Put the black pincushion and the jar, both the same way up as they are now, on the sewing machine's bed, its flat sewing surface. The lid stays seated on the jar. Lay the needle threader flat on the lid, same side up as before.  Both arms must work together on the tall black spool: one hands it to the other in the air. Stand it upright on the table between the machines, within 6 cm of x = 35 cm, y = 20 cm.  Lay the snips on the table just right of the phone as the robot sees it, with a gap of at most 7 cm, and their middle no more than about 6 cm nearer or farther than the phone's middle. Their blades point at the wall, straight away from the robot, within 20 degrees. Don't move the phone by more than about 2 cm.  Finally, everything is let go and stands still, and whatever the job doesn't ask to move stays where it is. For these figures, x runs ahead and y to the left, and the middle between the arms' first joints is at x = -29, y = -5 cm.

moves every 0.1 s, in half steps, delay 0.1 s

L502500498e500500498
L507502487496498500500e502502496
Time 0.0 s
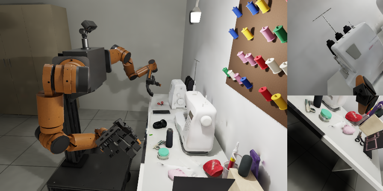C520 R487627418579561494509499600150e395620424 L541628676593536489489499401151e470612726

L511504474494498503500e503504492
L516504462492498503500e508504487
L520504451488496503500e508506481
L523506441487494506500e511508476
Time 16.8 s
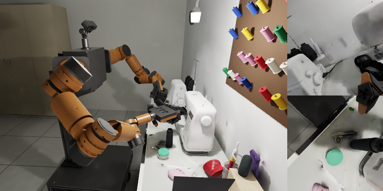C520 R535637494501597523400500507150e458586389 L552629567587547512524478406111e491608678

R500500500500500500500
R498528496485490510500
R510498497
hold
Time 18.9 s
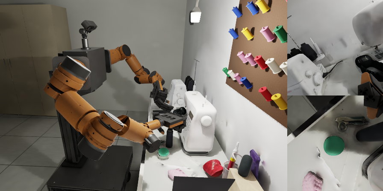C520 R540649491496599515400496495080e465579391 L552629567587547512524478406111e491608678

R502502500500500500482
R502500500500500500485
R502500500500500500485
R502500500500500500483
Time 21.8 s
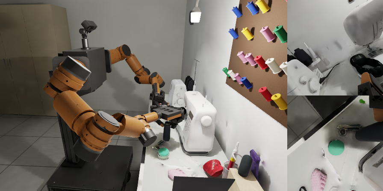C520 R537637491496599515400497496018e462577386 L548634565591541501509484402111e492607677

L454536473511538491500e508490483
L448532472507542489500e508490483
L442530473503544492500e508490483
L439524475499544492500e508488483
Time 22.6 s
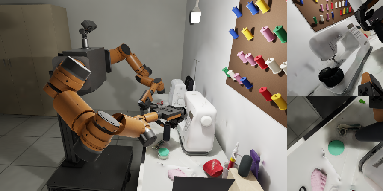C520 R537637491496599515400497496018e462577386 L525645554580528447447490416111e495603670

L469500494494520499500e503494490
L483498496496510498500e502498498
L494500499e502498500
hold
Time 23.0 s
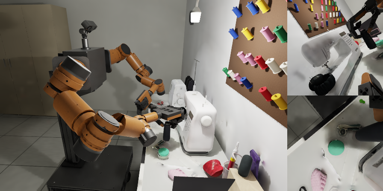C520 R537637491496599515400497496018e462577386 L519645553573525436437488423111e496602669

hold
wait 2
R503498506500498498500e502502504
R506492519498496496500e505510511
R513484539495494495500e509522523
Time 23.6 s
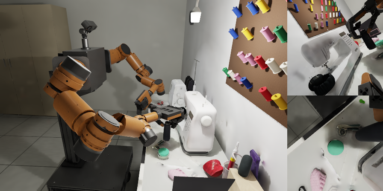C520 R537637492497599514400498495018e462578387 L519645553573525436437488423111e496602669

R517476558495490493500e512532535
R521468570493488493500e515540544
R521462576493488493500e515546555
R519460578497488492500e512552563
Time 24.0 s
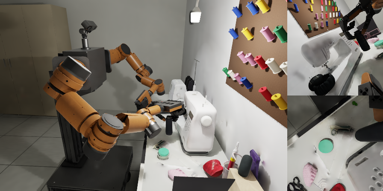C520 R541632505502600508401503487018e465585395 L519645553573525436437488423111e496602669

R516462579497488494500e506556570
R509468575496488498500e501558578
R499476573500486502500e494558583
R488490568503484506500e484560587
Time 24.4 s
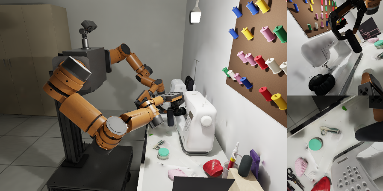C520 R544625520505600503403506477018e466596410 L519645553573525436437488423111e496602669

R476504567505482509500e482552587
R471512560503482508500e476548585
R455520562508482513500e473540580
R451524560507480511500e471534574
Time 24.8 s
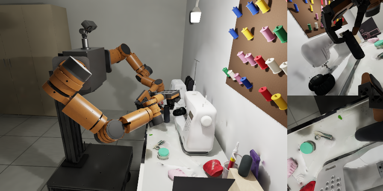C520 R539627534499600506407501463017e461607428 L519645553573525436437488423111e496602669

R446522557507480511500e470528566
R451518546509484509500e474520553
R460514537507488507500e478514539
R475508523505492505500e489508524
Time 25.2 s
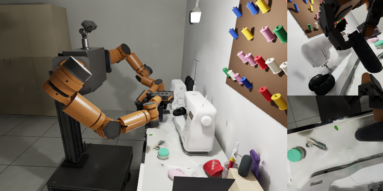C520 R528631544491599510413497451017e455613440 L519645553573525436437488423111e496602669

R493500507e495502507
hold
hold
hold
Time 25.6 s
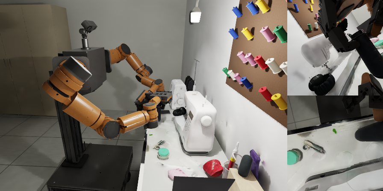C520 R526632546489599511414497449017e454613443 L519645553573525436437488423111e496602668

hold
L509502493500500500483
L519504488500500500483
L522502483
L517502488
L516500486500500500493
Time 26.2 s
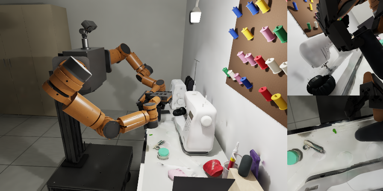C520 R526632546489599511414497449017e454613443 L522646551573525436437488423094e497599664

Re507496487 L518502484500500500493
Re506496485 L520500481
L514500486
L514498486
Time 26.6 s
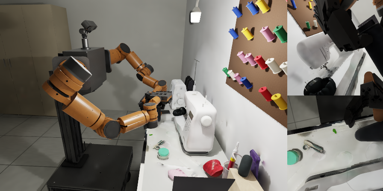C520 R526632546489599511414497449017e455613442 L526646547573525436437488423087e498595658

L518500484
L516498486
L505498491500500502482
L500498496500500502482
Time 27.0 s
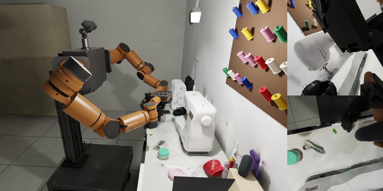C520 R526632546489599511414497449017e455613441 L529646545573525436437488423078e499591653

L498500498500500500484
Re507494487 L498500498500500500484
Re506494485 L498500498500500500484
L498500498500500500485
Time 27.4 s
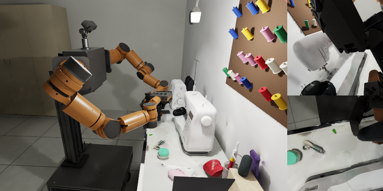C520 R526632546489599512414497449017e456612440 L529646544573525436437487423047e499590653

L498500498500500500482
L498500496500500500486
L498500496500500500492
hold
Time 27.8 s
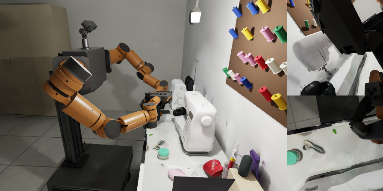C520 R526632546489599511414497449017e456612440 L529646544573525436437487423022e499590652

R500500500500502500535
R498498498500502500535
R496498498500500500529
R496498498500500500517e506494485
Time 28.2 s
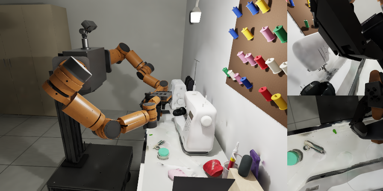C520 R526632546489599511414497449057e456612439 L529646544573525436437487423023e499590652

R496498498500500500511e506494485
R496500497498500500505
R498486498
R500476500
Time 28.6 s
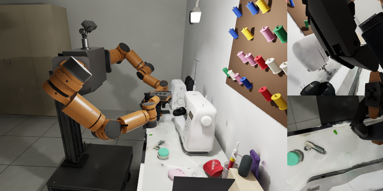C520 R525631546489599511414496449075e457611436 L529646544573525436437487423023e499590652

R502474500
R502476500
R500478498500500500492
R500480498500500500492
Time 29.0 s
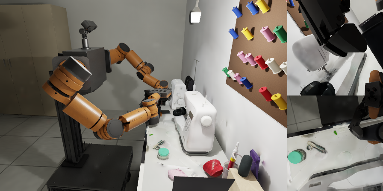C520 R525625545489599511414496449071e460609434 L529646544573525436437487423023e499590652

R500482498
R500482498
R500484498
R500486498
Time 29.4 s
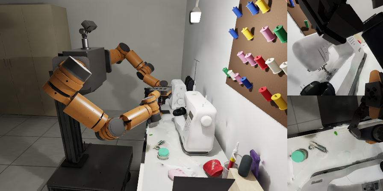C520 R525621545489599511414496449067e463606432 L529646544573525436437487423023e499590652

R500488498
R500490498
R500490500
R500490500
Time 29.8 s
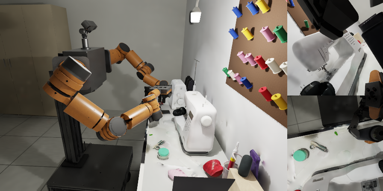C520 R525619545489599511414496449067e464605430 L529646544573525436437487423023e499590652

R500494500
R500496498500500500485
R500494498500500500485
R500494498
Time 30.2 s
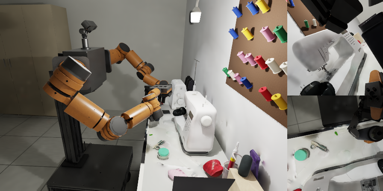C520 R525617544489599511414496449052e465604429 L529646544573525436437487423023e499590652

R498494498
R498494498
R500496500
R500496500
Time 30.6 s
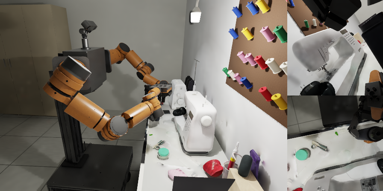C520 R525616544489599511414496449053e466603428 L529646544573525436437487423023e499590652

R498496498
R500496498
R500496500
R498496500
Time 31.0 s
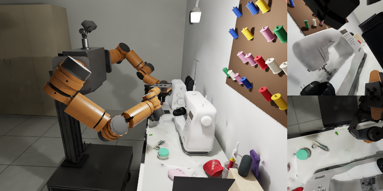C520 R525615543489599511414496449053e466603428 L529646544573525436437487423023e499590652

R498496498
R500496498
R500496498
R498496500
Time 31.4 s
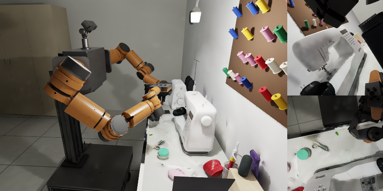C520 R525615543489599511414496449053e467602427 L529646544573525436437487423023e499590652

hold
hold
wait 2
R502500502e496504500
R506498503504504498500e496504502
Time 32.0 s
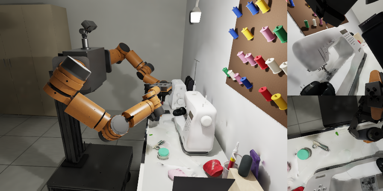C520 R525614543489599511414496449053e467602427 L529646544573525436437487423023e499590652

R511496507505508495500e494506501
R515500510505510495500e494506503
R522498512505512495500e495506507
R524500511505516495500e493508507
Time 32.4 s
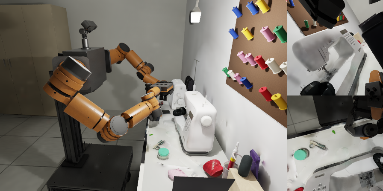C520 R528613545494599515411501455053e465603428 L529646544573525436437487423023e499590652

R531500508507520493500e491508507
R533504504507522493500e489510505
R532508498505524493500e487512508
R533512490503528494500e487510506
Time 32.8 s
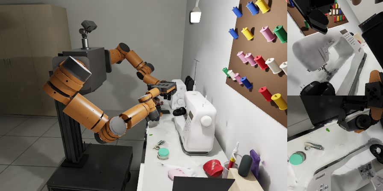C520 R536613546502598521405508471053e463605429 L529646544573525436437487423023e499590652

R530522484502530498500e485512510
R527530477500532498500e483514510
R526536467498534498500e483514510
R519542457496534500500e483512508
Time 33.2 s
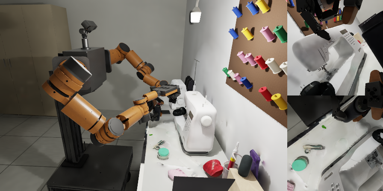C520 R544618540511598519401512495053e460608431 L529646544573525436437487423023e499590652

R512548448492534503500e481512508
R503556441488536503500e481514510
R494558436487536506500e481512510
R483562429485534508500e481512510
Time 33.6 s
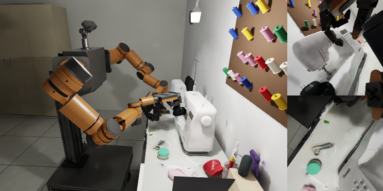C520 R547629527513599508403511523052e456610433 L529646544573525436437487423022e499590652

R475562428485532508500e481512508
R469560427483532510500e481510508
R461556428481530510500e483510510
R458552433481526510500e483508508
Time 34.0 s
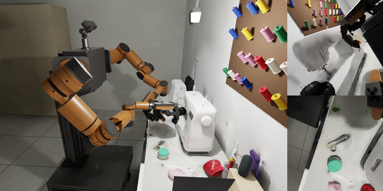C520 R541642511507599493411510545052e452613435 L529646544573525436437487423022e499590652

R456546437481522510500e485508506
R457538443485520510500e486506504
R460530452487516508500e488506503
R467522462487512506500e491504505
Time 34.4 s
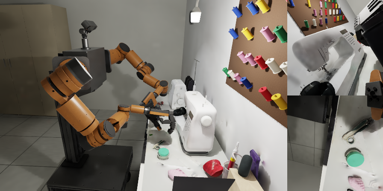C520 R532651497498598479419510558052e449614437 L529646544573525436437487423022e499590652

R475516473491510505500e495504505
R484510486497506504500e496502502
R493504495e498500498
hold
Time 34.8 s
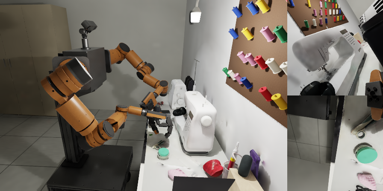C520 R528654492493596474423511562052e448615437 L529646544573525436437487423022e499590652

hold
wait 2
L504502503500498500500e498504504
L514506512500492502500e496516515
L525512525501486506500e493528527
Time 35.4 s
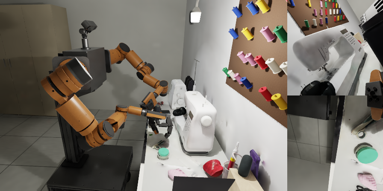C520 R528654492493596474423511563052e448615437 L529646544574525437438487422022e498592654

L537518542501478508500e489540540
L550522561501472508500e482552554
L558526578503468508500e477556563
L562528597505464507500e470556572
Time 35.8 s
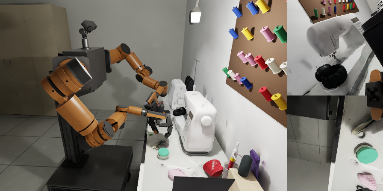C520 R528654492493596474423511563052e448615437 L539650555582531452455485412022e495600663

L562526611505464505500e465554577
L559526624506462503500e461550581
L552520631508462501500e458544584
L542514630508466499500e457536580
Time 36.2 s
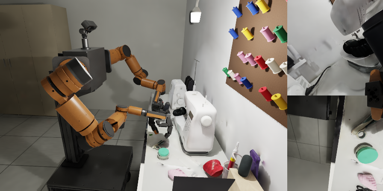C520 R528654492493596474423511563052e448615437 L552655579591536479482488402022e488611679

L531510623508470497500e458528573
L519504607508474497500e463520565
L513500589508480497500e470512554
L506498566506486497500e478508539
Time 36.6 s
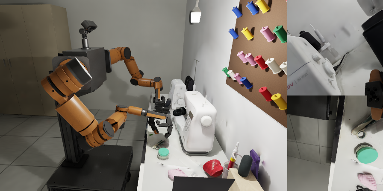C520 R528654492493596474423511563052e448615437 L558656603594535501504493400022e480617693

L503498538504492498500e487504524
L502500514e495500509
hold
hold
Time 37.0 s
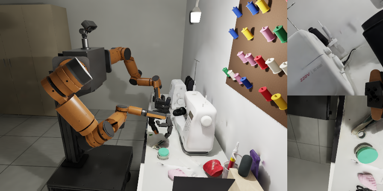C520 R528654492493596474423511563052e448615437 L558656610594534507509495400022e477617698

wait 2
L510504499
L522508495
L526508495
L526508495
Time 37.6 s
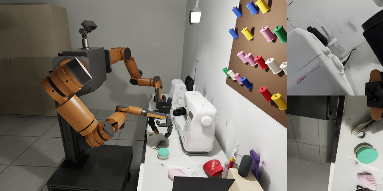C520 R528654492493596474423511563052e448615437 L562657610594534507509496400022e479617697

L526508495
L516506496
L516506496
L524508495
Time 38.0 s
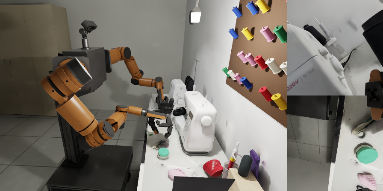C520 R528654492493596474423511563052e448615437 L566658609594534507509496400023e482616694

L525508493
L525508493
L526508495
L526508495
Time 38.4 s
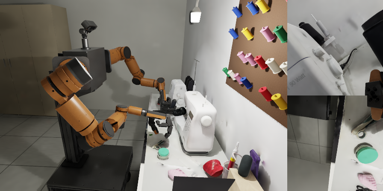C520 R528654492493596474423511563052e448615437 L572660608594534507509496400023e485614690

L518506496
L518506496
L522510495
L514506496
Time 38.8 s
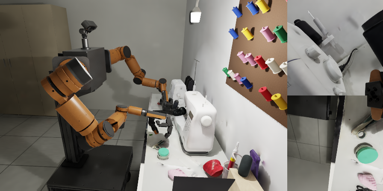C520 R528654492493596474423511563052e448615437 L576662607594534507509496400023e488612687

L506504497
L504508500
L502508500
L502506500
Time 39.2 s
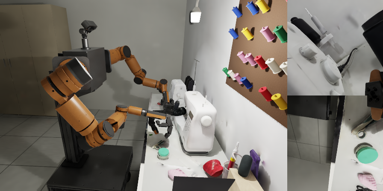C520 R528654492493596474423511563052e448615437 L578664607594534507509496400023e490611685

L500504500500500500520
L500502502500500500520
L500500502500500500516
L498500502500500500509
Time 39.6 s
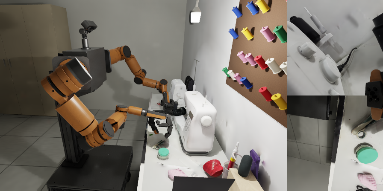C520 R528654492493596474423511563052e448615437 L578664607594534507509496400045e490611685

L498498502500500500516
L500496504500500500513
L500494504500500500517
L498496502500500500513
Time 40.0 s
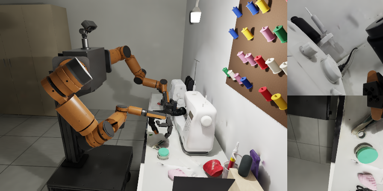C520 R528654492493596474423511563052e448615437 L578664608594534507509496400070e490611686

L500496502500500500508
L500496504
L488494501
L476496499
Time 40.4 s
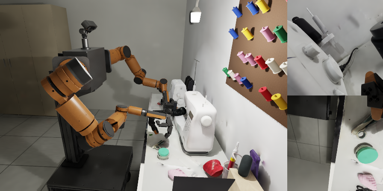C520 R528654492493596474423511563052e448615437 L577663608594534507509496400083e489612687

L472498499
L478498499
L478498499
L474496499
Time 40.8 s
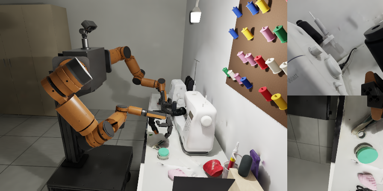C520 R528654492493596474423511563052e448615437 L572662608594534507509496400083e486614689

L474494499
L474494499
L473494497
L476496499
